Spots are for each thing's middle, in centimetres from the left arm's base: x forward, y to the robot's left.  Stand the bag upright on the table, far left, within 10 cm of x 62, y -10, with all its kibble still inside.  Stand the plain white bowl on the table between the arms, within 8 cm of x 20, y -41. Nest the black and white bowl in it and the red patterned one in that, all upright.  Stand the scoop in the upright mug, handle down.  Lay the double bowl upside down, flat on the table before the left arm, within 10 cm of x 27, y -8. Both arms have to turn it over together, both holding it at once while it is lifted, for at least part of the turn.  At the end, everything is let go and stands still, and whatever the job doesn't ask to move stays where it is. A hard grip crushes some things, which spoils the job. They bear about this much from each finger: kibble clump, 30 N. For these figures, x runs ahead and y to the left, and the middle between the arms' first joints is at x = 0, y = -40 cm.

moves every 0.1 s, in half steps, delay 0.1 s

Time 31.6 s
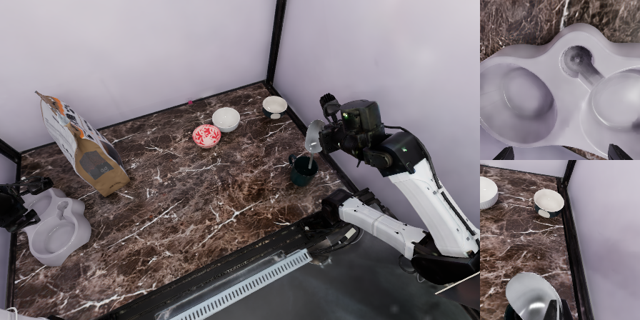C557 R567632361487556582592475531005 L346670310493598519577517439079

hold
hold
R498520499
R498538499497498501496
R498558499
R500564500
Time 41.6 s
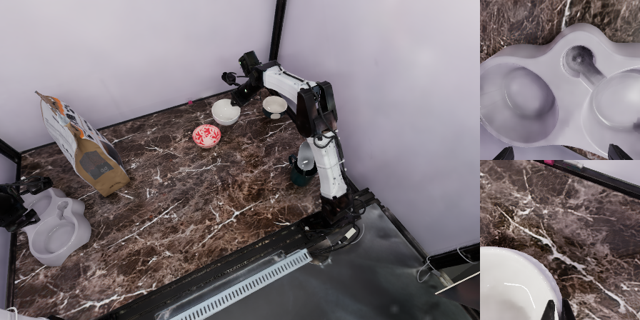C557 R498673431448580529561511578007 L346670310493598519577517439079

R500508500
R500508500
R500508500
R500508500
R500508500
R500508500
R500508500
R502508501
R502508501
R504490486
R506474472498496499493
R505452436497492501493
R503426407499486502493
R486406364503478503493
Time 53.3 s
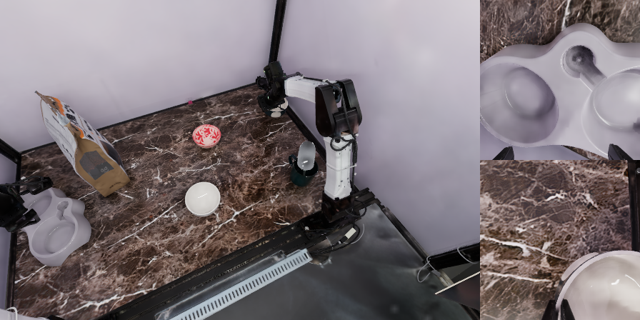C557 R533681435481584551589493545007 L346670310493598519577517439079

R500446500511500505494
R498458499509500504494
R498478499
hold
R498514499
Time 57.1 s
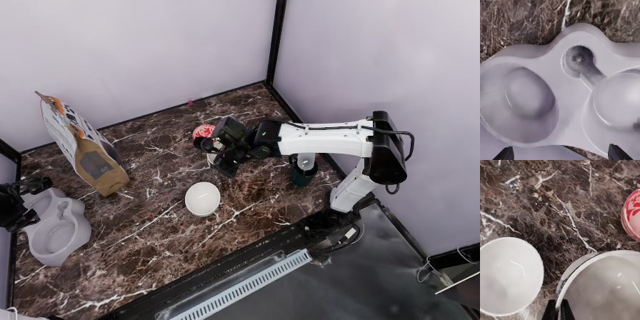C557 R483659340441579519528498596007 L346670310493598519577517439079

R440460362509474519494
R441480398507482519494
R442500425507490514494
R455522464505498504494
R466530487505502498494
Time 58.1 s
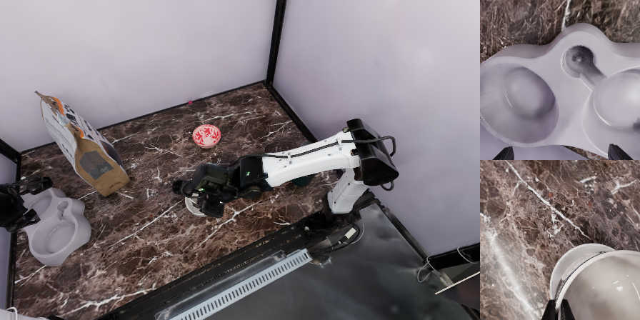C557 R473666317438578509511497599007 L346670310493598519577517439079

R488476503506502507494
R490478502504502506494
R490480502502502505494
R495486502
R498492499
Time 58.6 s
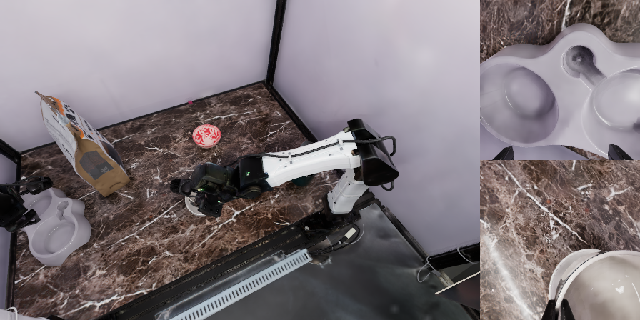C557 R471663317436576512513496599007 L346670310493598519577517439079

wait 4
R500518500500498496494
R498538499501498489494
R496554498501498487494
R494570499501498483494
R495568497501498483494
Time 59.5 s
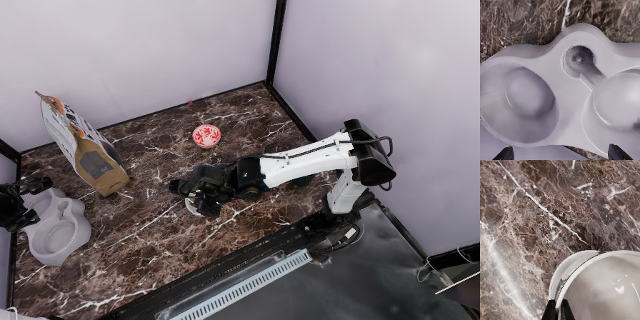C557 R471667317439578512513495599007 L346670310493598519577517439079

R496560498500498485494
R494546499501498489494
R494540499500498491494
R494530499501498494494
R498522499
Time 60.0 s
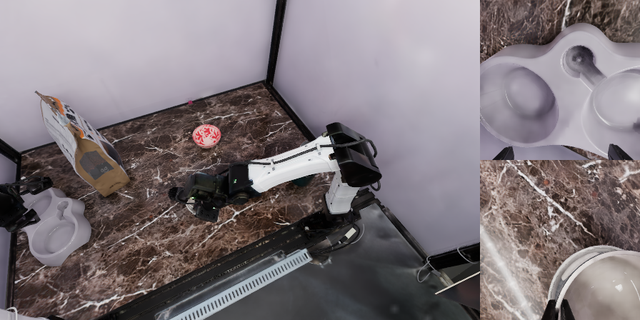C557 R470675317444582512512494599007 L346670310493598519577517439079

R498516499
R500514500
R501514498
R500514500
R500514500
R501510498
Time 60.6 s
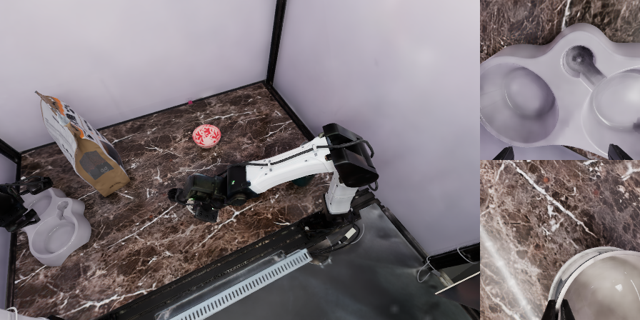C557 R470676317445582512512494599007 L346670310493598519577517439079

R503504499
hold
hold
R503502499501500498516
R503502499499500497516
R503502499499500497514
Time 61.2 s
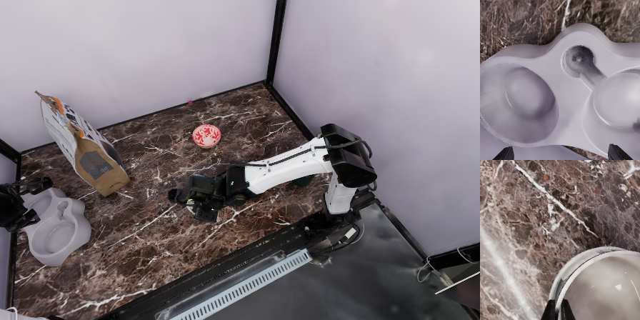C557 R469676317444582512512493599021 L346670310493598519577517439079

R507508499
R511512501
R512512499
R511512501
R511512501
R521492497500500500500
R531472494499498506500
R546442495499498513500
R559408496497498521500
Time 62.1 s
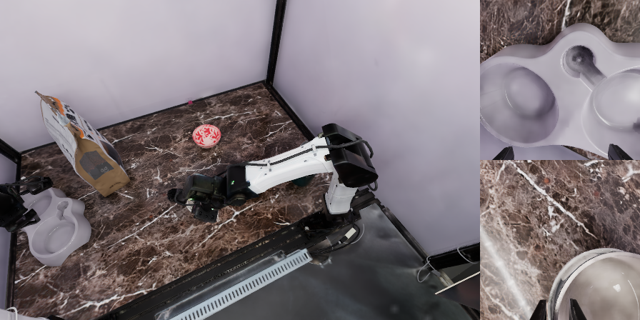C557 R472675317444582512512493599021 L346670310493598519577517439079

R554400522494502522500
R553414548492504518500
R548452597487510505500
R547484636484514492500
R544498654481516489513
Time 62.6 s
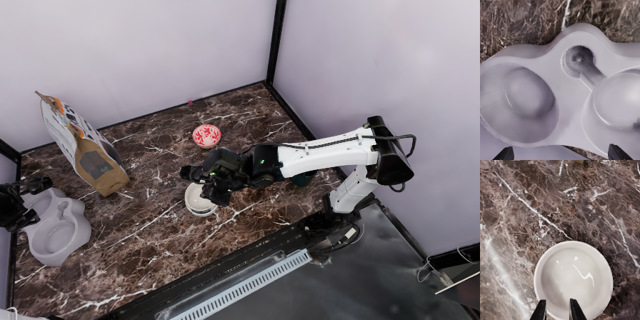C557 R479659330435575514520499598021 L346670310493598519577517439079

R536492655479514493513
R522488653479512497508
R518494652478510499500
R518502652478508499500
R517504651478508501500
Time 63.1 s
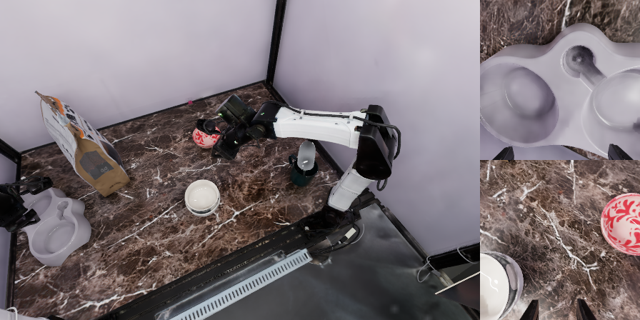C557 R486658366441579517538508592033 L346670310493598519577517439079

R517506651479508503500
R515506650480508506500
R513512640480506511500
R511516630479504512500
R497530598481500513500
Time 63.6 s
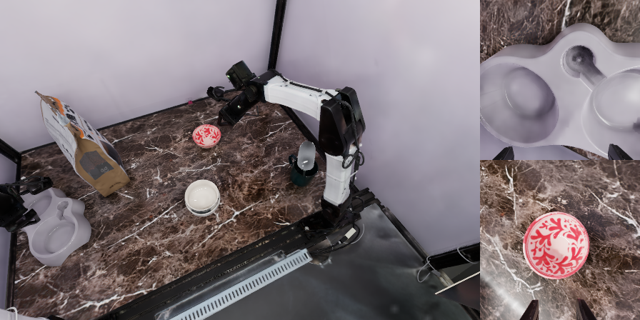C557 R489661400441579517549517586033 L346670310493598519577517439079

R484542569482496511500
R476546529483492508500
R467540505486488507500
R477520492491490505500
R483500490495492506500
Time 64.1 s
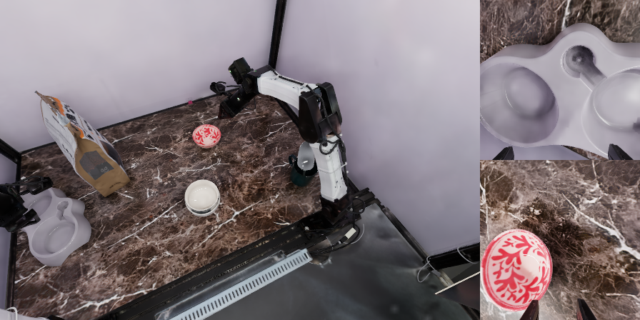C557 R487671411440579511549525583033 L346670310493598519577517439079

R487490490497494507500
R487486490497494507500
R489486491497494505500
R489486491497494505500
R491490491497494505500
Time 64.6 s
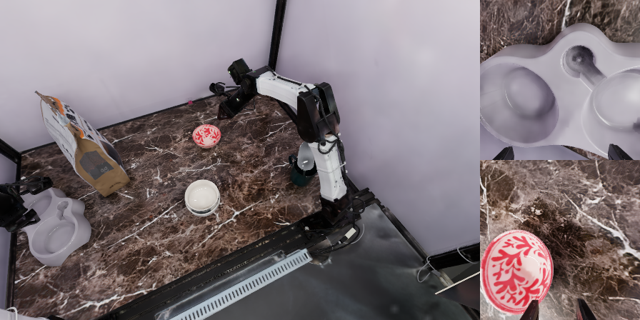C557 R486670411439579511548526584033 L346670310493598519577517439079

R493498490
R497502492
R500504496
R501504498
R503504499
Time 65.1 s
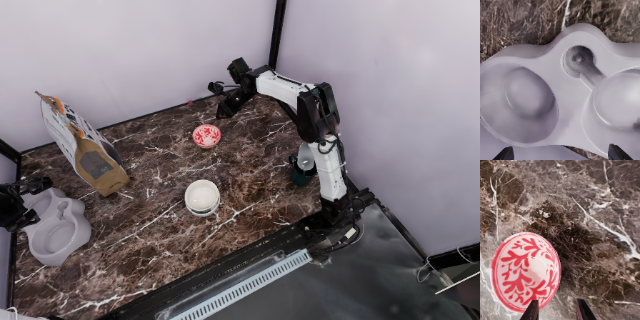C557 R485670410437577508545528585033 L346670310493598519577517439079

R502504501
R502504501
R502504501
R502504501
R502504501
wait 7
R489522499497500497500
R478544499495496496500
R461568498494494495500
R450578499494492493500
R451560502497492497500
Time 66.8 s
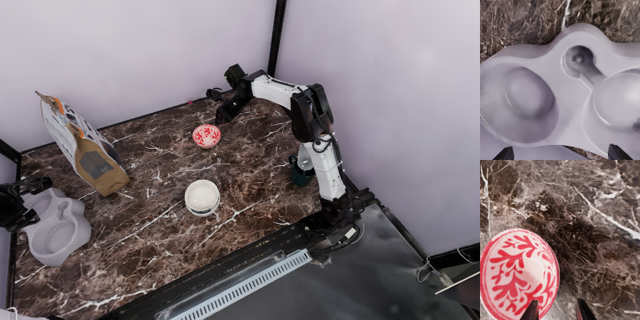C557 R482681408441580502545531584033 L346670310493598519577517439079

R455540506501494498500
R474510508
R486490511
R493482510
R494480508
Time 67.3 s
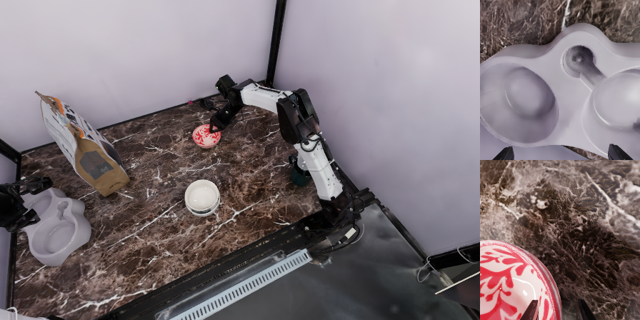C557 R477688408442581499542532585033 L346670310493598519577517439079

R496482509
R496482509
R497484507
R498490504
R502496501502500501466
R500496500500500500466
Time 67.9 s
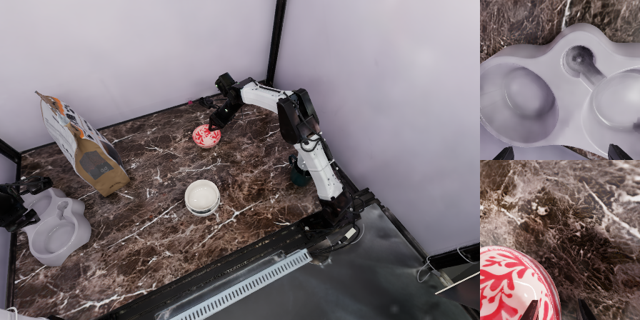C557 R476687409441581500542530585019 L346670310493598519577517439079

R500496500500500500481
R500496500500500500493
R500496500500500500493
R500496500500500500493
R500478500503500503493
R500460500506500505493
R498436499509500509493
R500414500512500512493
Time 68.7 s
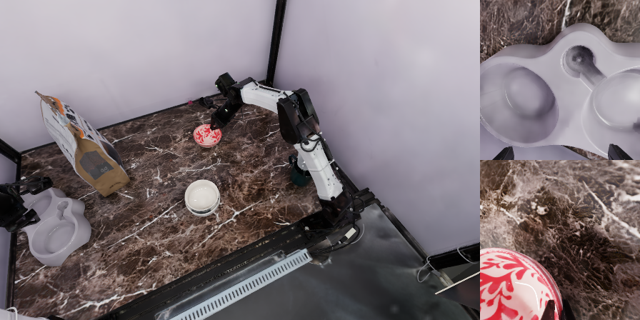C557 R477687409442581501543530585008 L346670310493598519577517439079

R498414499512500512493
R496422498510498511493
R496442498508498510493
R497462497505498509493
R496466498503500508493
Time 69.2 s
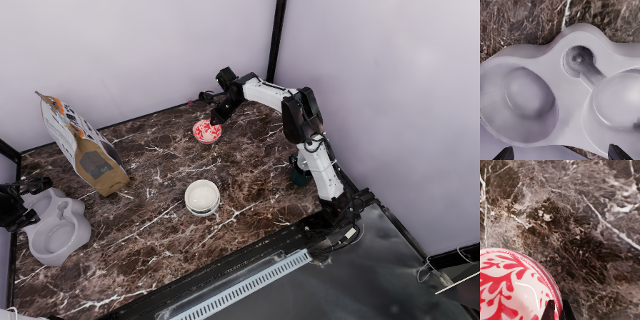C557 R477680410440580504542528586008 L346670310493598519577517439079

R496466498503500508493
R496466498503500508493
R496470498503500508493
R494478499502500505493
R493492501
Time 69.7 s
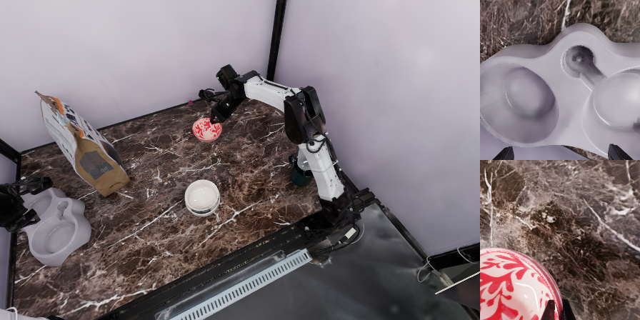C557 R477676409439579505542527587008 L346670310493598519577517439079

R493502501
R493504501
R493506501
R495506502
R495506502
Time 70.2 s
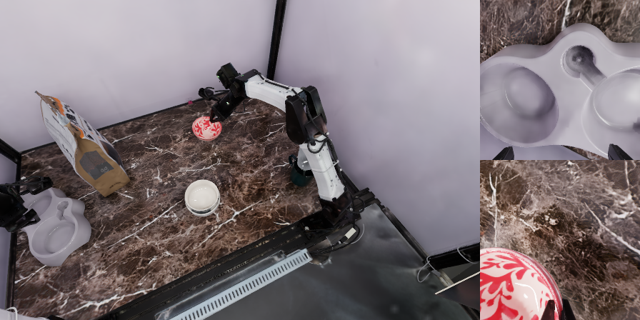C557 R477675409438578505541527587008 L346670310493598519577517439079

R497506501
R497506501
R497508501
R499506502
R499506502
R499506502
R499506502
R499506502
R500508500
R500508500
R501506498
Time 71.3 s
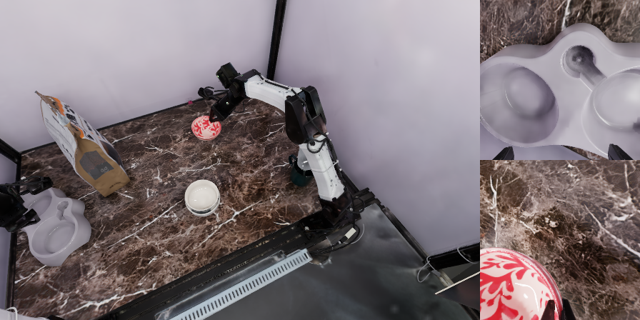C557 R476675409438578505541527587008 L346670310493598519577517439079

hold
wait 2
R501492478500496500493
R499484458502492501493
R501470421502488501493
R503448389504482502493
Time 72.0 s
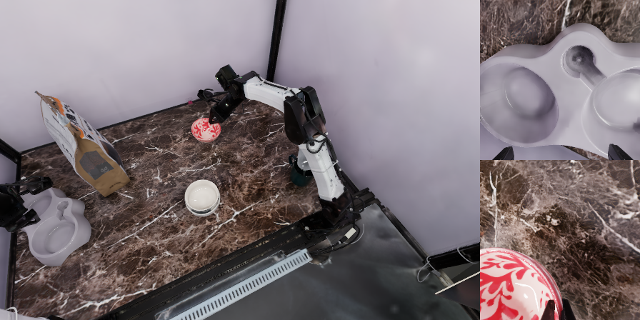C557 R476679405439580502540529587008 L346670310493598519577517439079

R499406363510478507493
R495378353517478512493
R498378345518478513493
R505396341516480509493
R512420345514482504493
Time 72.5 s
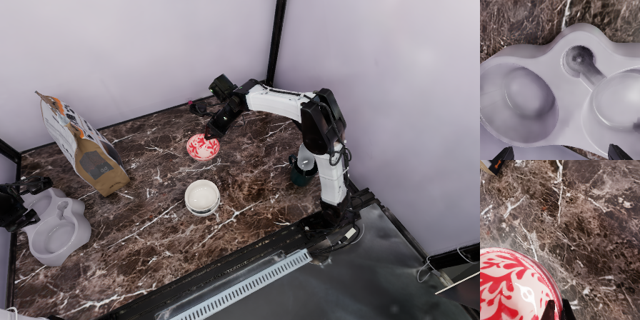C557 R474664375437577494523527594008 L346670310493598519577517439079

R518438350511486501493
R520450366514488502493
R517454380515490507493
R516476413515494507493
R510494441513498506493
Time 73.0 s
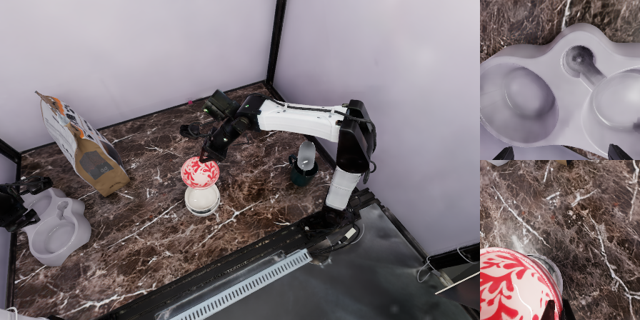C557 R474654345436575487507523597008 L346670310493598519577517439079

R505518476511504501493
R503534499509506495493
R503524512508508497493
R503516517508508497493
R504516515506506496493
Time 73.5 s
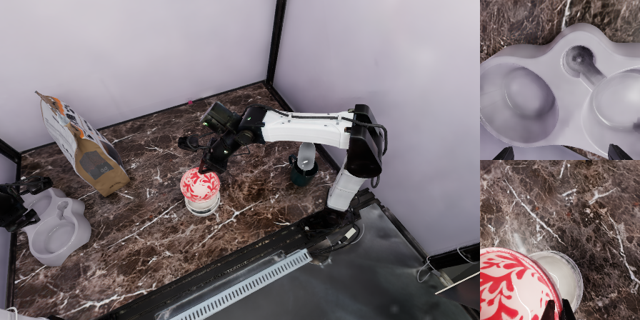C557 R474656340436575487506522597008 L346670310493598519577517439079

R508518512506506496493
R508518512506506496493
R508518512504506495493
R507514510504504495493
R503508508
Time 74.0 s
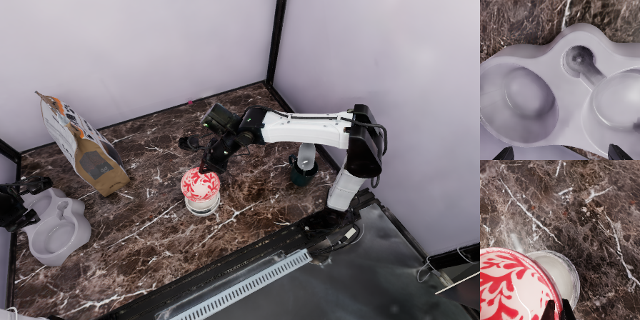C557 R474658341437577489508520598008 L346670310493598519577517439079

R502504505
R503504503
hold
hold
hold
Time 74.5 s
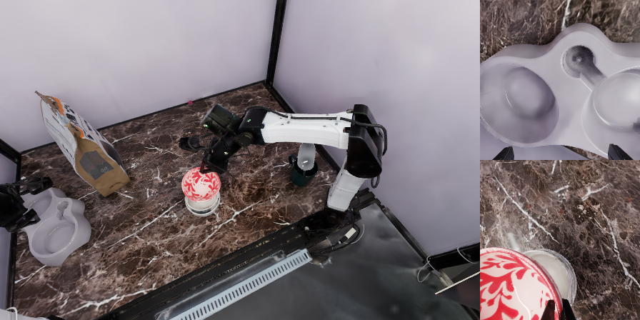C557 R475658341437577491508519598008 L346670310493598519577517439079

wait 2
R497518501499500497493 L500518500497500497500
R496538500497500492493 L501534503494502495500
R494556499495500487493 L500560504487502490500
R496566498494500484493 L502580505482502487500
R496558498495500487493 L501586507482502487500
R496544498496500489493 L499578511483502488500
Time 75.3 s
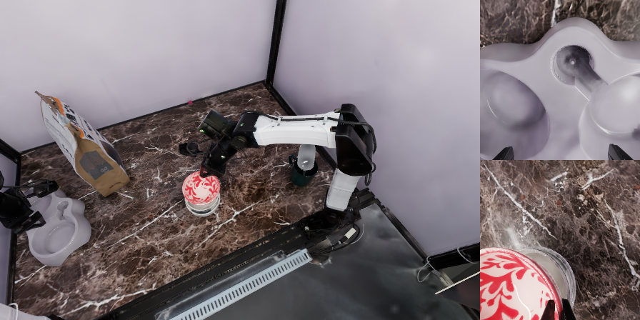C557 R474667342443581488510521597008 L346680309499600509578507438079

R496534498497500492493 L496558514491502491500
R496530498497500492493 L495542515494502495500
R498520499 L495522515
R499510497 L495506515
R499508497 L496498514
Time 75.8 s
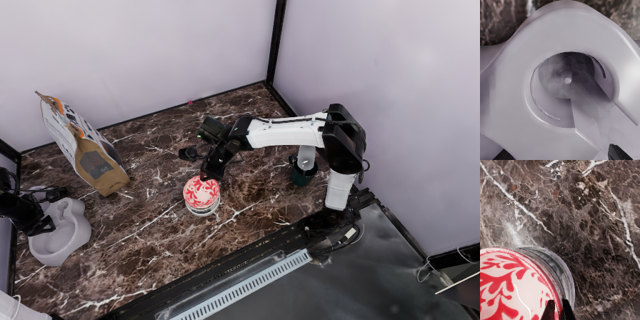C557 R473672342445583487511522597008 L346689309503600503578499438079

R501508498 L496498514
R501508498 L497500512
R501508498 L498500510
R501508498 L498500510502502501460
R501508498 L501502507501502498460
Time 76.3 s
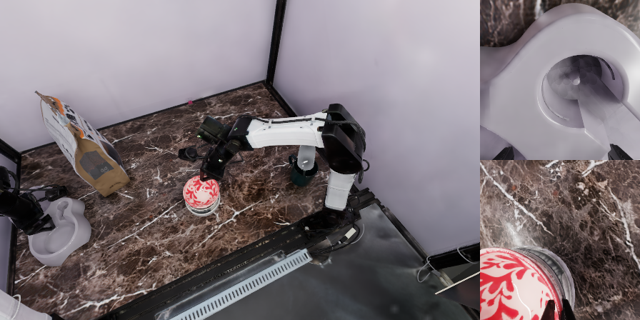C557 R473672342445583487511522597008 L345688311503600504578500438065

R501506498 L503502503501502498460
R504506495 L503502503501500498460
R505500498 L504500502500500500460
R505500498 L504502502500500500460
R505500498
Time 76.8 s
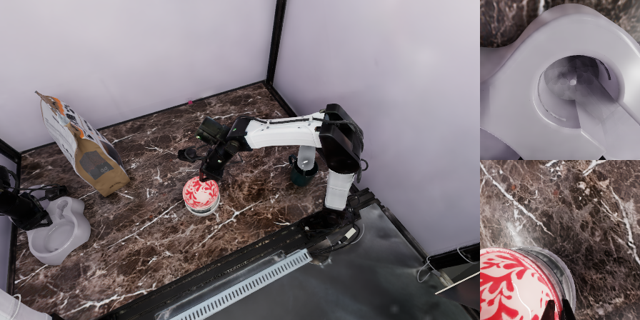C557 R473673342446583487511523597008 L345688311503600504578500438045

R505500498
R505500498
R505500498
R503498499
hold
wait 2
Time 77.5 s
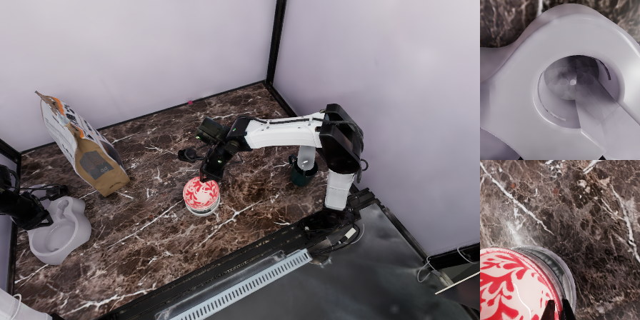C557 R473673341446583487511522597008 L346688311503600504578500437045

R502500501500500500515 L499478497505500503490
R502500501500500500515 L499456497511500505490
R502500501500500500514 L507420490517498510490
R497496501 L515386483526498514490
R505476504503502508500 L545362459529492513490
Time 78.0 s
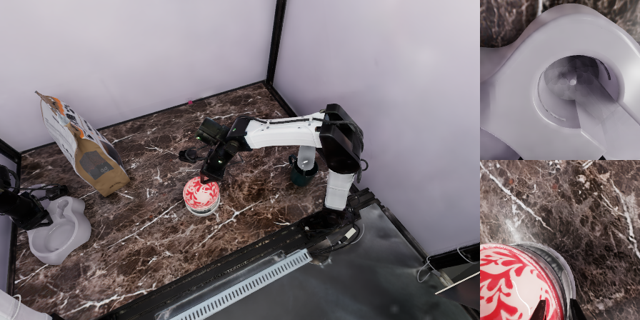C557 R474673341448584487511522597021 L346685310501600507578503437045

R516456508505504513500 L573356441531486510490
R532426512508506521500 L610372432530478503490
R547400517510510527500 L636390428527470495490
R542398508508514530500 L656406442528464487490
R531410499505518533500 L664416454531460481490
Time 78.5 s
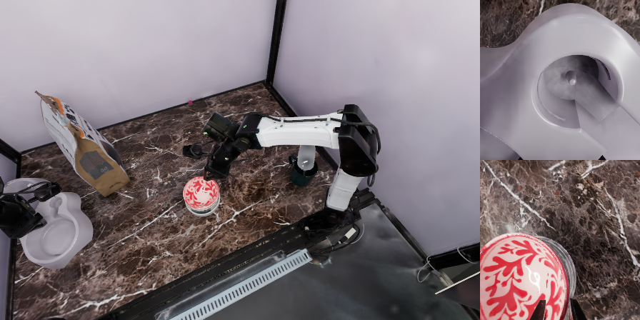C557 R479661342439579492512519597021 L366661302494596527581520445045

R511440467495526535500 L667428477530460472490
R489456442487532542500 L666436493529458465490
R464454411475542555540 L658450515523460460490
R448442397467550566540 L651460532517462459490
R439434397457558575540 L624468546510466463490
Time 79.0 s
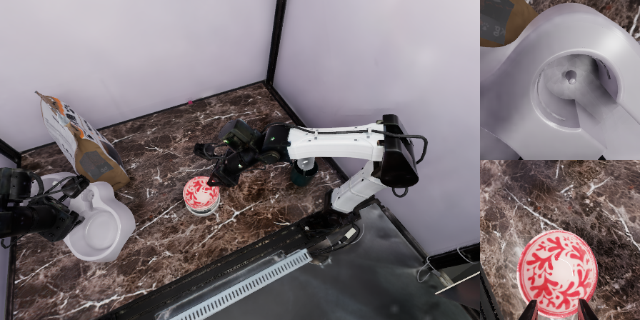C557 R481657326425566496521530593061 L402650301507591540589512457045

R438430405449562582529 L601466562509468467490
R443432419444564584524 L565466569510472474490
R448434430440564587510 L546468563512478479490
R453434445438560586500 L526468545513484486490
R457446454438556582500 L512466532513488491490
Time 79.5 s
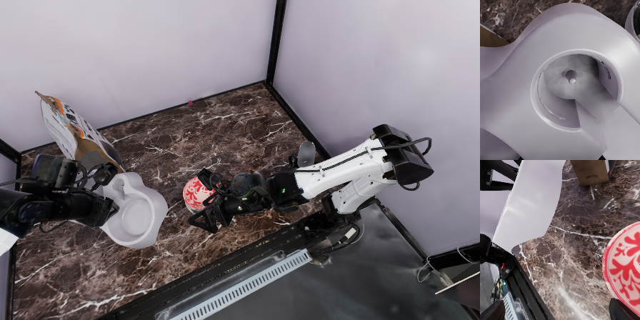C557 R473655301407536505527561574089 L417651309515591538594499466045

R463452474442552573500 L504466524514492493490
R469450486447546568500 L501466522513492495490
R468448507459540556500 L500470520513494495490
R467450520468532547500 L500470520513494495490
R476450524477524536500 L499474517512496497490
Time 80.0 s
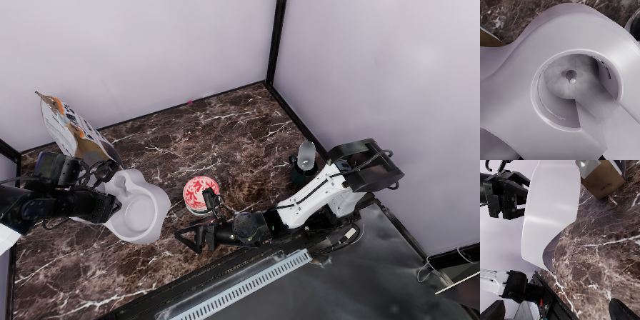C557 R465657293403514520523583552089 L418649310515590540595498469045

R483446518484516530500 L499480513510498498490
R493452515489510524500 L497486507507498499490
R497464512492506518500 L497490503
R498470510493506515500 L496492500
R498474510494504513500 L496492498
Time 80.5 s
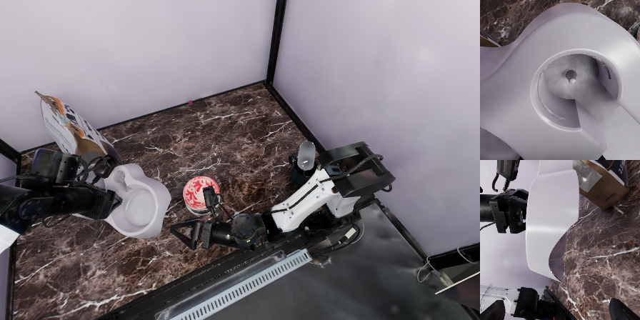C557 R463653294403507524518587546089 L418647312516589543595498470045

R497478507495504511500 L497494497
R497484505497502507500 L499494497
R498492504
hold
hold
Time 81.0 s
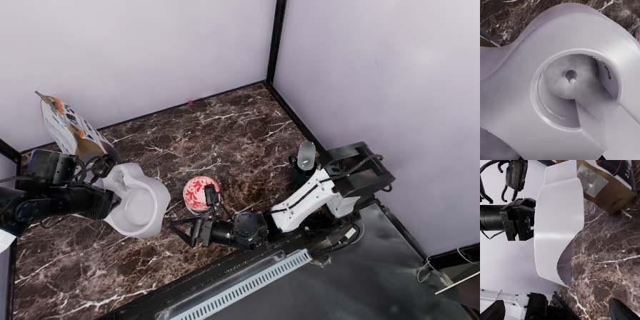C557 R462650294403503525514589544089 L418646312516588545595498470045

R500504500
R500504500
R500504500
R500504500
R500504500
R500504500
R500504500
R500504500
R501504498
R501504498
R501504498
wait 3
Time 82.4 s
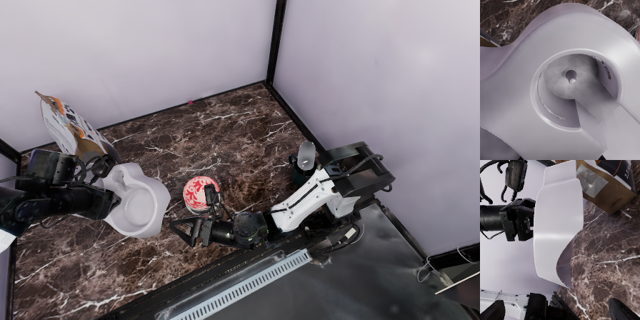C557 R462650295403503526515589544089 L418646312516588545595498470045

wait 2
R476500509501504503500
R455498517501506503500
R425496529499512506500
R410490538500514509500
R419490533500512509500
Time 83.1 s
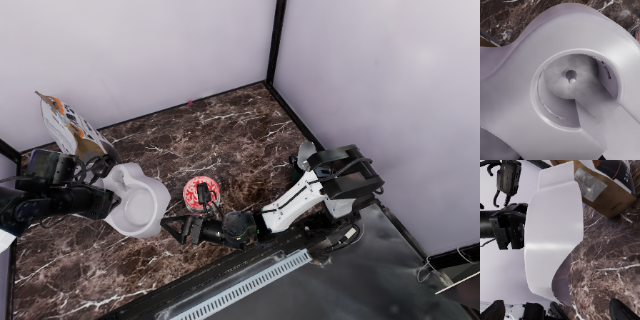C557 R453651298405502531516589543089 L418646312516588545595498470045

R435490527501508507500
R466492513502504505500
R482492505
R494494499502500501460
R496496498502500501460
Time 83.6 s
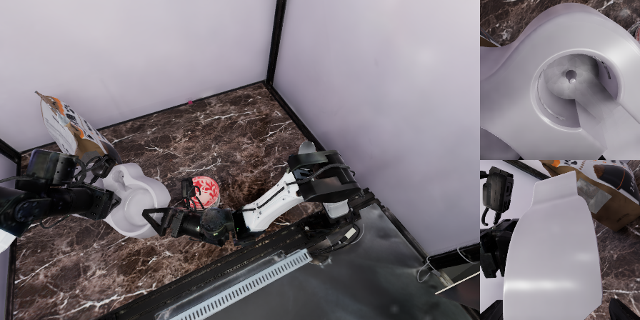C557 R445651302406500535516590541076 L418646312516588544595498470045

R496494498502500501460
R500500500503500499460
R499500502503500499460
R500502500503500499460
hold
